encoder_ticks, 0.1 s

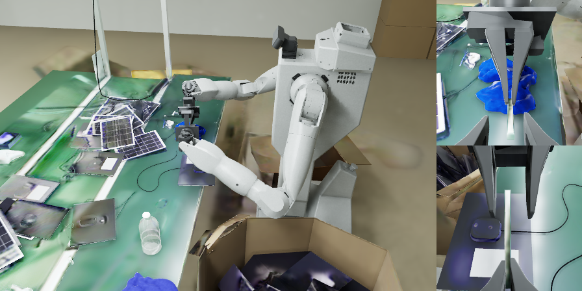R joints -47 -27 48 98 -24 -36 64, 532 117 160, -16 86 -49, 98 18 -1, 4. L joints 12 40 -4 -110 27 31 71, 525 171 181, 17 -95 -28, -98 -18 1, 28. Camera 178 1639 1114, 12 -82 -56, -99 -14 0
1518,1745,2599,3165,1770,1633,2771,4,2190,2499,2004,794,2358,2406,2853,28

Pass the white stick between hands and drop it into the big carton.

1511,1741,2607,3165,1769,1638,2766,0,2191,2495,2002,796,2358,2402,2855,21
